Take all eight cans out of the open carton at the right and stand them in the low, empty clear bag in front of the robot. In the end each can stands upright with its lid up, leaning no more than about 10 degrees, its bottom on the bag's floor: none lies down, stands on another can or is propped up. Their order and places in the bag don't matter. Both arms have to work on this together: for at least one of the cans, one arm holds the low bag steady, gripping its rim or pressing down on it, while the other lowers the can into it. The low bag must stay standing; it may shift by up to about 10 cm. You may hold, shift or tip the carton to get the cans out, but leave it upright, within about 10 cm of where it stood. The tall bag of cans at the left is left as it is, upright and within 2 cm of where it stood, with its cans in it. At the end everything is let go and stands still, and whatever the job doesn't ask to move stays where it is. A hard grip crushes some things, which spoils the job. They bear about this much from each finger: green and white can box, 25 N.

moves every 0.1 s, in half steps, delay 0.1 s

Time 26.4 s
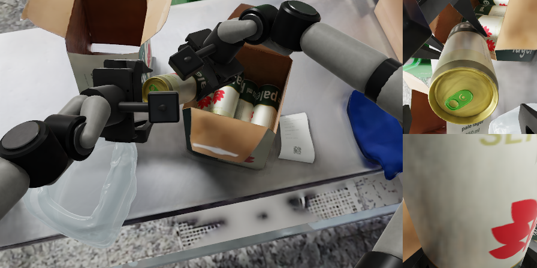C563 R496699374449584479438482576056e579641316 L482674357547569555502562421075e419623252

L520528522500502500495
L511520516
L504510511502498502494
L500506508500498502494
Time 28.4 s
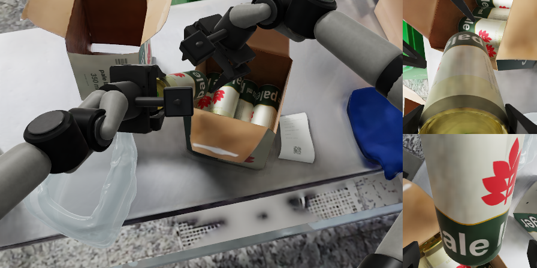C563 R502690377450584480437480575077e580638315 L486680361547571552499559420056e419625260

R528512524524480474496 L425492520484518529490
R522514523522478474500 L429494518484518527490
R522512523522478474495 L436498514483520525490
R522508523523480476500 L440502513483522525490
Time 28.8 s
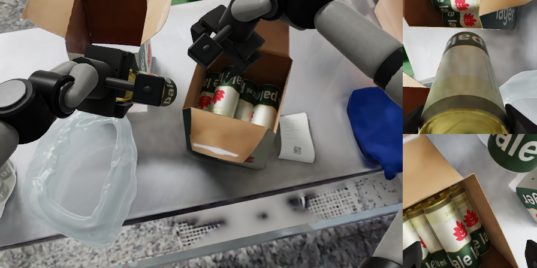C563 R508692382466593488425481563073e578637315 L472678364538584538477548415056e420624262

R522506523523480476500 L436506514480520527490
R524508523524480474500 L432508513480520527490
R524512525524480474500 L436510514480520527490
R522512525524480474500 L438514514480520527490
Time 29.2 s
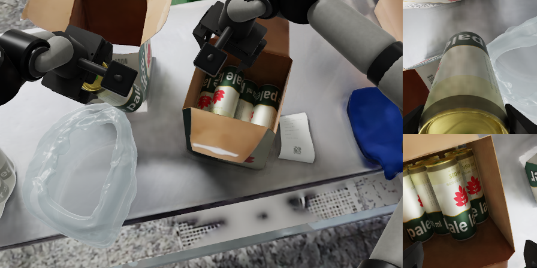C563 R512694387483598500414485549072e576636316 L458678366525594521456531416056e421626268

R522516521519482475494e482486500 L444516513483518523490
R519512518516484481494e484486499 L455516509484516519490
R513504517515488485500 L464514507487512516490
R506500509510494490500 L481510504492506509490
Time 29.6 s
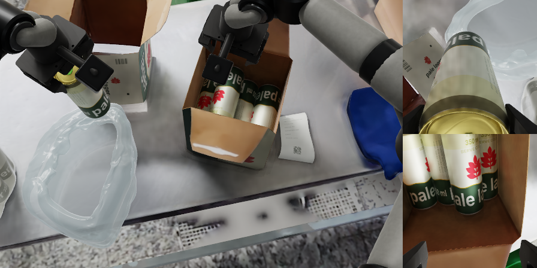C563 R517696391496599512407492537066e573634316 L447679368512599509442514420056e423628276

R507506505506494491500 L485508503495506507490
R507506507508492491500 L481508502493508507490
R509506508508492491500 L477510504493506507490e521494518
R509504506506494491500 L481512502493504507490e524490515
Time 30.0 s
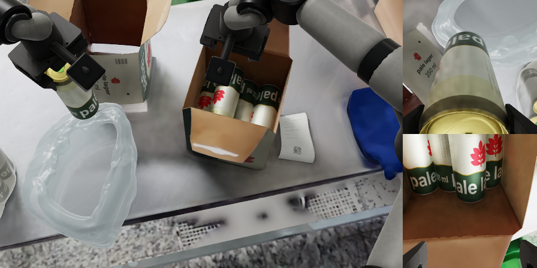C563 R518697393501599517406495533066e573634316 L443680369506600504437507423056e425629280

R507504505506496491500 L489504502495502507490
R505502505505496493500 L497496504497504504490
R503504505505494493500 L491500502495506505490
R505504505505494493500 L485504501495504505490
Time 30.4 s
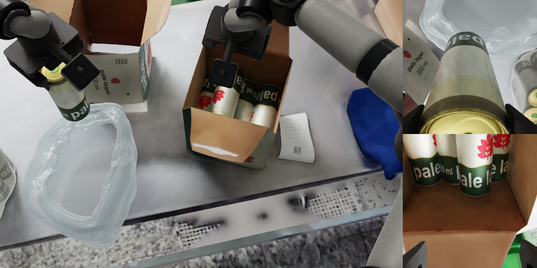C563 R519697394504598520405498530066e572634316 L440680370502600501434502425056e428628282

R502504502503496495500 L490510500e516494509
L498510498e513492505
L502502500
L507496504
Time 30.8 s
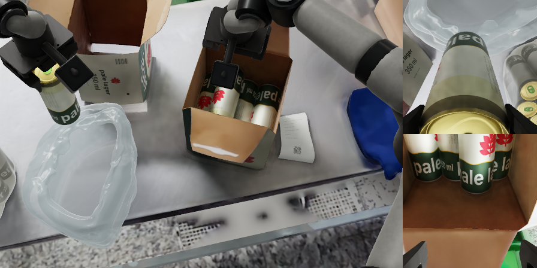C563 R520698394505597522404499528066e572634316 L437682370498600498433497426056e430628284

L508498502
L506498501
hold
hold
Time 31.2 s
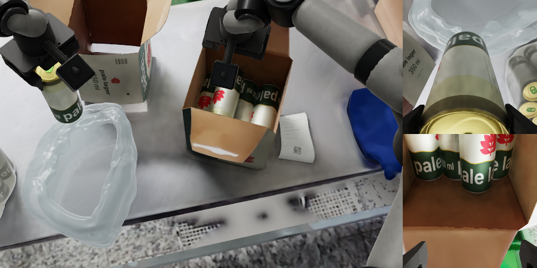C563 R520698394506597522404500528066e572634316 L438681370499600499433499426056e430628284

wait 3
R502526513 L502510500
R501554525 L502520498
R498574528500500502500 L503528496
R495554515 L500522498
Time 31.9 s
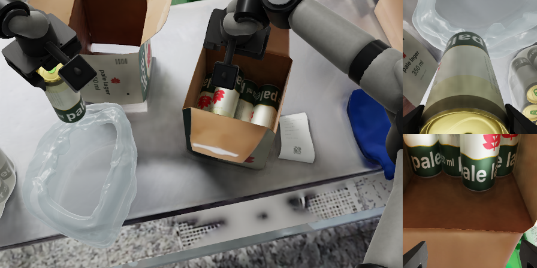C563 R521704398508597524404501528066e570636318 L440683370500600500433500426056e430628284

R495548515 L498522498e512494502
R495556525502500502500 L498524498e514492503
R497568526 L500522498
R493554515 L508510502
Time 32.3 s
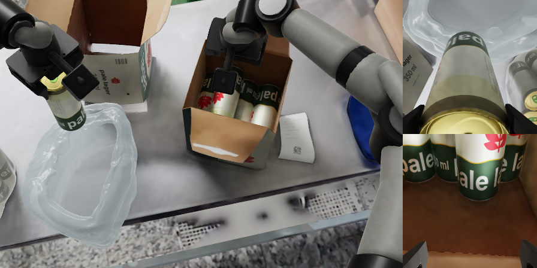C563 R521715402508597524404502527066e568642321 L439688369499600499434499425056e431627284

R492538511 L502510500
R492532509 L498514498
R495532507502500502500 L500516498
R495532503 L498516498e511496504
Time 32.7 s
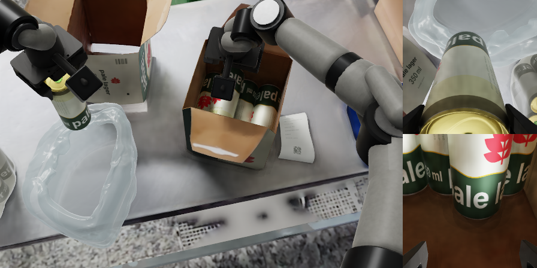C563 R521723404508597524404502526066e565647324 L440689370501600500433500426056e431627284

R495524505 L496514499e511496504
R497520505 L498506500
R499520504 L504500503
R497516504 L502502500
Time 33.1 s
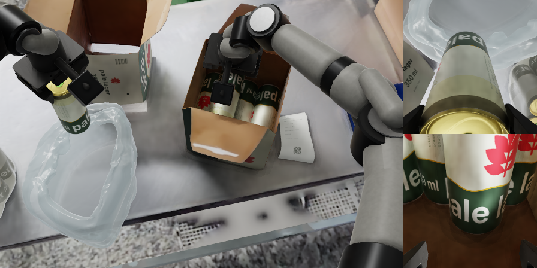C563 R520728404508597524403502526066e564650324 L440692369499600499433499426056e432627284

R497514504 L500504500
R497514504 L498506500
R499512504 L498506498
R499506504 L498506498
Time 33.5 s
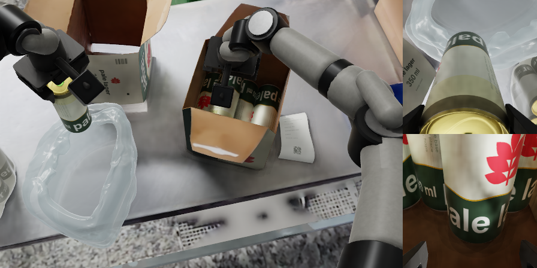C563 R520731404508597524403502526066e564651325 L440692370500600500433500426056e432627285

R497502504 L498506498e507496504
R497500504 L496504499e507496504
R497500504
hold
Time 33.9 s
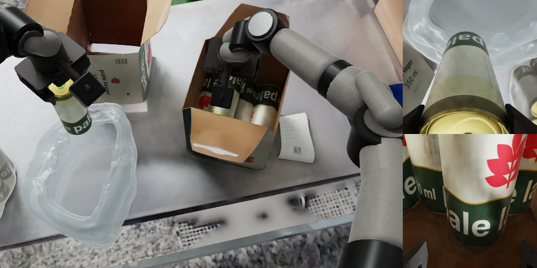C563 R520731404508597524403502526066e564652325 L440693369499600499433499426056e433627285

hold
hold
hold
hold
hold
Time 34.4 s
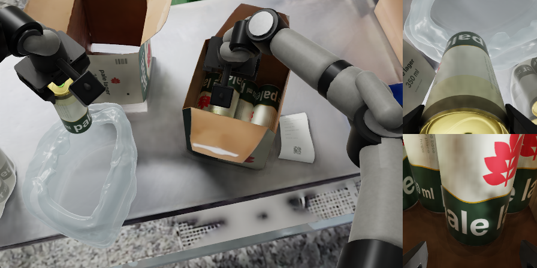C563 R520731405507597524404501526066e564652325 L440692370499600499433499426056e433627285

hold
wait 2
R498526502 L500528498
R494554501 L500554498
R493562495 L500576498
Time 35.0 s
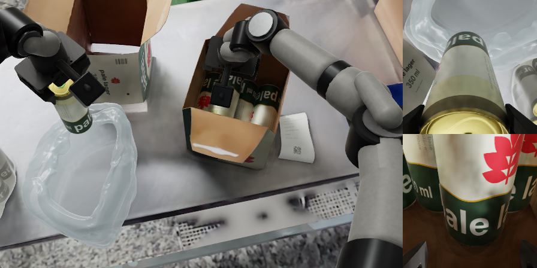C563 R520734406507597525404500527066e563653325 L440694370500600500433500426056e433627285

R493550493 L498584500
R496530497 L500570500
R498522498 L502566502
R496518497 L503570507
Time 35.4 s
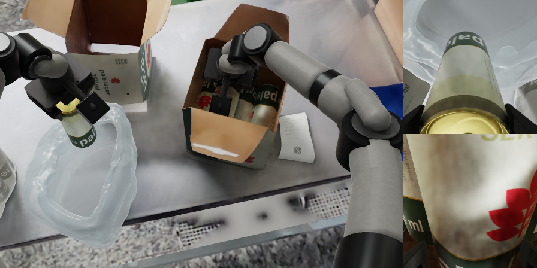C563 R520742405507597524404501527066e561658326 L440708369500600499433499426056e432632287

R496518497 L502578502
R498512498500500500476 L500580500
R496506499500500500476 L495580503
R498504498500498500487 L497562505
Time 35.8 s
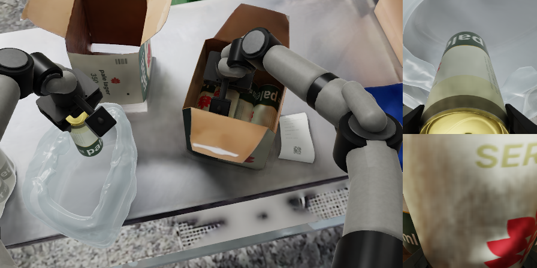C563 R519745405507597525404500527056e561659327 L441722370500600499432499426056e432638291

R500502498500498500487 L502562502
R498500498500498500487 L500566502
R500470498 L498564500
R501440496 L499556496
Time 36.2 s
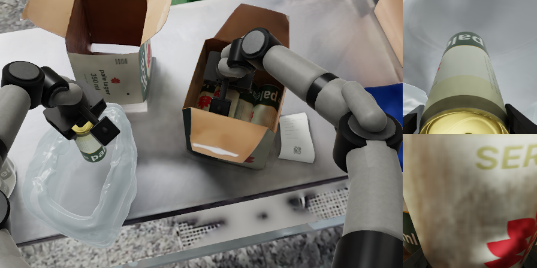C563 R520745405507597525404500527056e561659327 L441732371500600500433500426056e432643294

R502442500 L500534500
R507432504 L500522502
R511430496 L500516502
R511414496 L498516502
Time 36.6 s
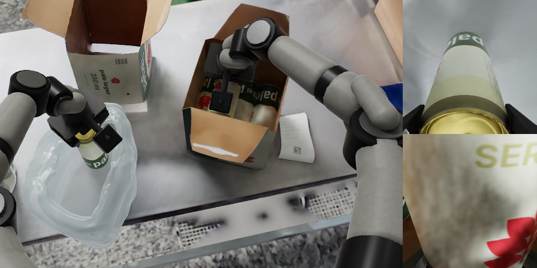C563 R520737405506597525403499526056e563655326 L441740370500600499432499426056e433647295

R508440502 L498512502
R507442497 L498508502500498502514
R506434491 L500504502500500500507
R505412495 L500504500
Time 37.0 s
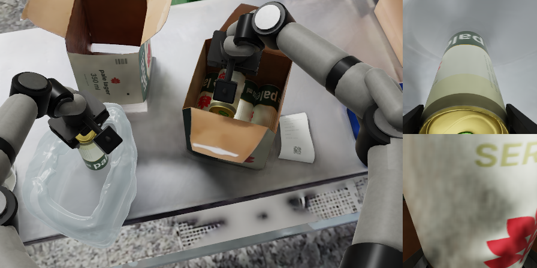C563 R521724404506597524403500526056e566648324 L440741371500600499433499426061e433648296

R504436501 L500506498
R495440493500502502490 L500506498
R489434482495502503490 L498504498
R487420481497502504490
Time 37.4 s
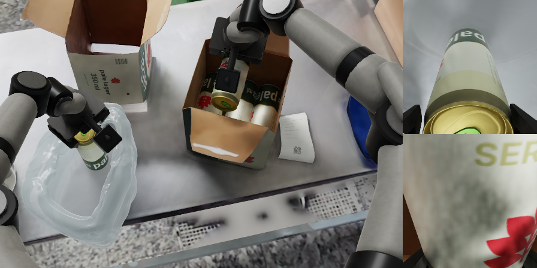C563 R522715403507597524404500527056e567643322 L440741371500600499433499426062e433647296

R471440470494508509490 L500480498
R454468452489512514490 L500456500
R450488443485510515490 L502442500
R454494442483510513490 L496428501e488468479
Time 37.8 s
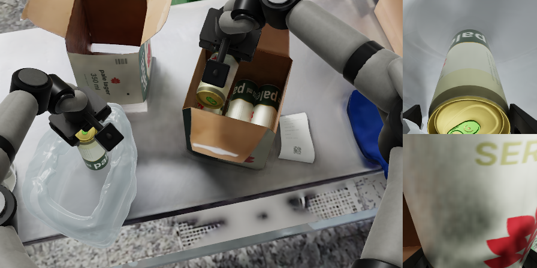C563 R516704397500598519406494533056e570638319 L441739371500600499432499427062e433646296

R462492447485514511490 L498424498e486468477
R460488447485512511490 L500420498
R471488464490506508490 L498446498
R481488474490508510490 L509446494503494495500
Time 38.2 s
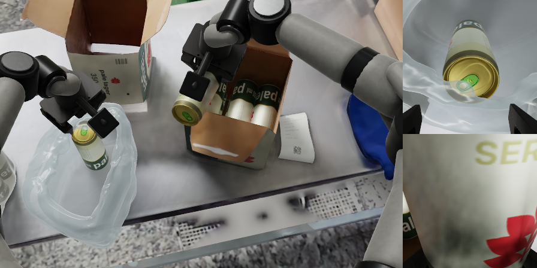C563 R506705385491599508409489541056e571637318 L441723372499600500433499426062e431639291

R485490475487512512490 L521440486504490489500
R480490469485512515490 L518428483507486487500
R484494478490506510490 L502450488504490493500
R489492484487510512490 L512460482506486489500
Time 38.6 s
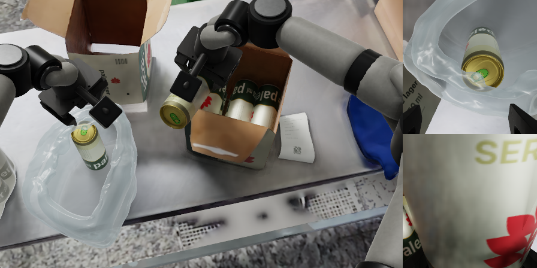C563 R502703381484599501414486548056e573637317 L445711370507600504437508423062e429633285

R487488483482516517490 L530456473508480479500
R487486485485512515490 L527460479510486482500
R486482487484512517490 L519452485512482482500
R485480485479516522490 L533452478513476476500
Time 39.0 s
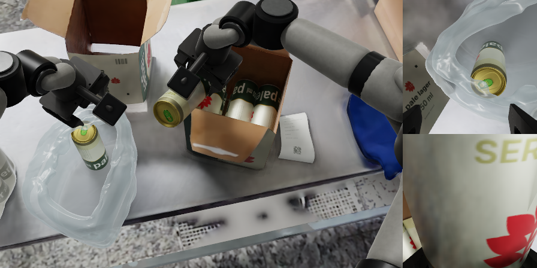C563 R500703378475597492420484557056e574638317 L451703367517598511446518418062e427627277

R487480485476518526490 L543448470514476470506
R486480487478520526490 L540438475516474471506
R484480487478520526490 L534442474516474473506
R482476486478518526490 L538444473516474473500
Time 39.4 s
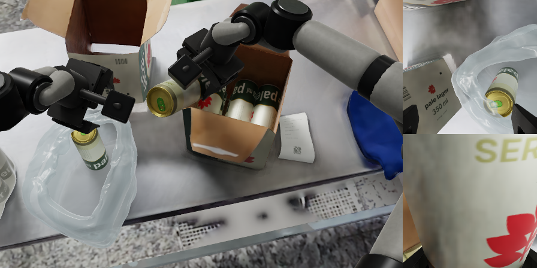C563 R498701375458589482431482570056e577640316 L459693362533591524466536413067e424623266

R489480494486510518490 L538444473516474471500
R495486497496504507490 L538442473516474471500
R494488499 L534448474514476472500
R492486498 L529454477511480478500
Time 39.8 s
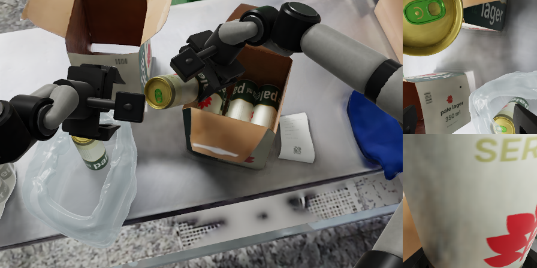C563 R497700374450584479438482576056e579641316 L467683357543581539486549414069e423620254

R493486496 L522464482508484481500
R493486496 L510482490504490489500
R496490499 L508488491504492493506
R498494500 L510486490504490491506
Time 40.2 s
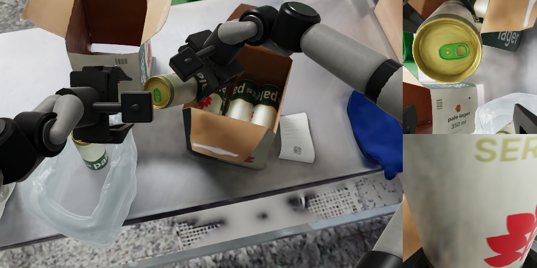C563 R496699374449584479438482576056e579641316 L473675354548572549502555417070e423618247

R500496502 L515482489504492489500
L510486492504492491500
L505492493502492492500
L508490491501494494500
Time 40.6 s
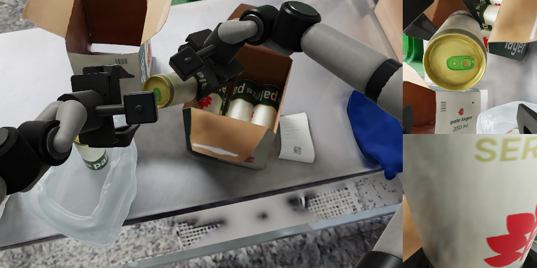C563 R496699374449583479438481576056e580641316 L475672353550568554509558419074e423618244

L505490493501494494500
L505490493501494494500
L505494493501494494500
L503498496
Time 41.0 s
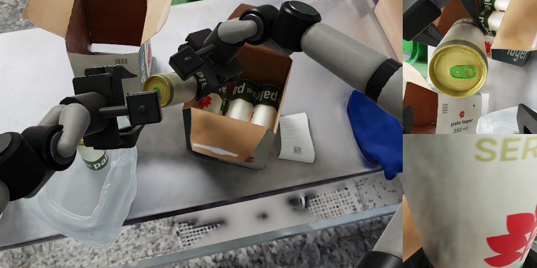C563 R496698374449583479438481576056e580641316 L477670352550566556513559420074e423618242

hold
L498502498
hold
hold
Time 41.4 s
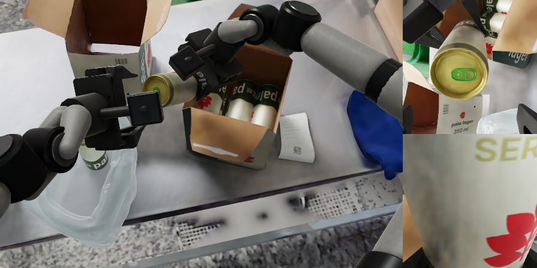C563 R496698374449583479438481576056e580641316 L477670352550565557514559420074e423618242

hold
hold
hold
L508508512495500503500
L515514525493500505500
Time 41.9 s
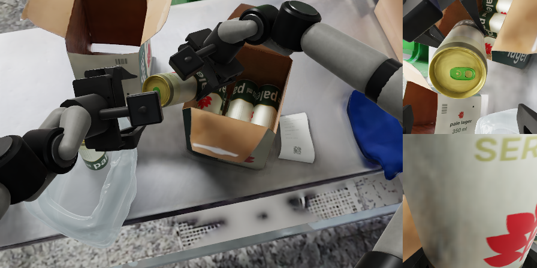C563 R496698374449583479438481576056e580641316 L477670351550565557516558420074e424618243

L528522534493502507500
L534526535493504507500
L532532535495502505495
L530532533498500502495
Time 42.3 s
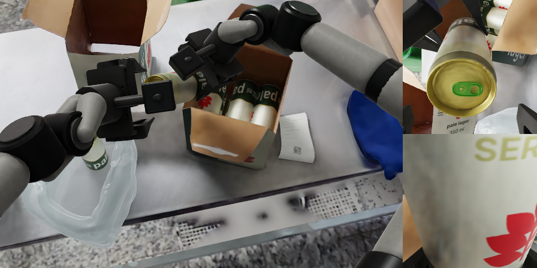C563 R496698374449583479438481576056e580641316 L480674357547570554513555418074e425617251

L524526523498502500495
L517518518
L510506512502500500494
L509502508502500500495
